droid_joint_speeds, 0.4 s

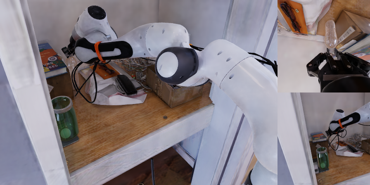R joints -3 75 28 -37 -32 149 5, 948 140 195, 65 14 -75, -21 98 0, 27. Camera -81 509 756, 64 -48 -60, -60 -80 0

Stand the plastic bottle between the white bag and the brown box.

[0.00, 0.00, 0.00, -0.01, -0.01, 0.00, 0.01, 1.00]
